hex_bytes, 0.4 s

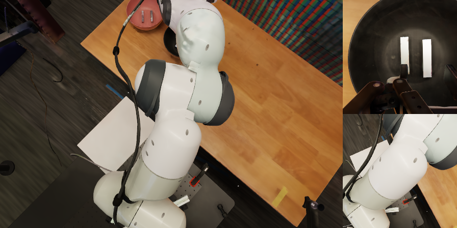R 52 919 539, -12 97 -22, -84 2 54, 41. Camera 1006, 0 98 20, 100 0 0

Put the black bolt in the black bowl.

9F65BD82A79079E9E5849
